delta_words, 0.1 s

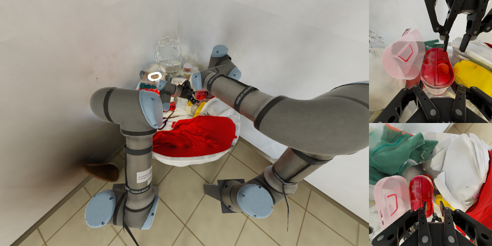R 178 631 551, 0 100 0, 3 0 -100, 40. L 125 710 589, 86 51 10, 12 -1 -99, 75. Camera 762, 2 89 46, 100 -3 0

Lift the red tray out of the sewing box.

R right 1 down 22 away 3 ccw 1 close 18 L right 0 close 39
